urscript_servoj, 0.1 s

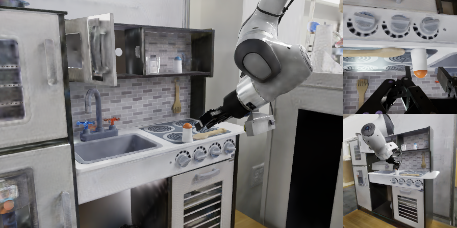R joints 2 18 -10 -131 130 152 -143, 619 -65 63, 78 22 -59, -22 97 6, 48. Camera -2 473 273, 81 -55 -21, -56 -83 0
servoj([0.0277, 0.3063, -0.1823, -2.2793, 2.2766, 2.6513, -2.4947])
rq_move(117)

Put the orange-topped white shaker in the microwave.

servoj([0.0487, 0.2905, -0.1873, -2.2730, 2.2641, 2.6784, -2.5488])
rq_move(116)
